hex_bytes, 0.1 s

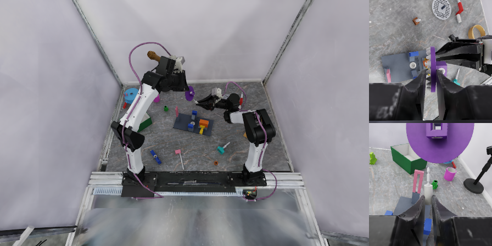R 45 758 567, -98 -12 14, 16 -18 97, 11. L -21 643 579, 54 64 55, 84 -38 -39, 14. Camera 971, -4 87 50, 100 5 0

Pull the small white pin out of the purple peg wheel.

7F58057E87A681D7A1FFF7FF808805800800800FFF
